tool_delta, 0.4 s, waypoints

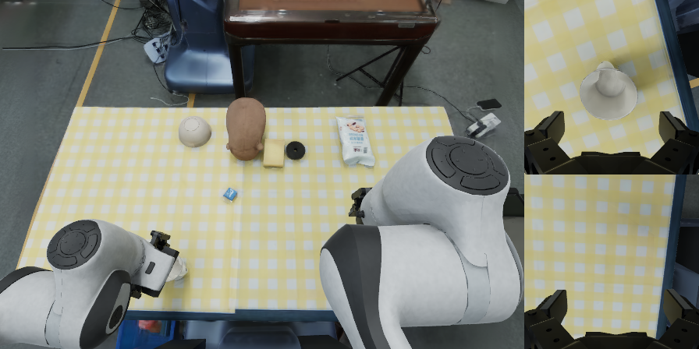R 189 557 105, 1 100 -2, 5 -2 -100, 85. L -259 712 64, -1 100 0, -35 0 -94, 85. Camera 867, 0 92 40, 100 0 0

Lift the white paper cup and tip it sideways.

L502498526500500507500
